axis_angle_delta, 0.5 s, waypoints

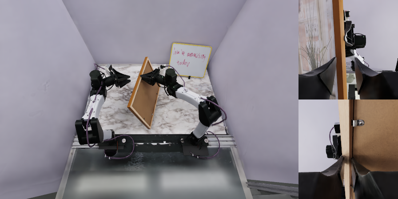R 357 74 314, 48 88 -1, -5 1 -100, 16. L 327 169 331, 52 -85 -3, -1 -4 100, 38. Camera -187 38 959, 49 -1 -87, 0 -100 1

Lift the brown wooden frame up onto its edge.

right position: 0.0 0.0 1.2; rotation: 0.38 -0.92 0.04 2.8; gripper: 0.0
left position: 0.3 -0.1 -0.6; rotation: -0.31 0.87 0.38 1.0; gripper: 3.8
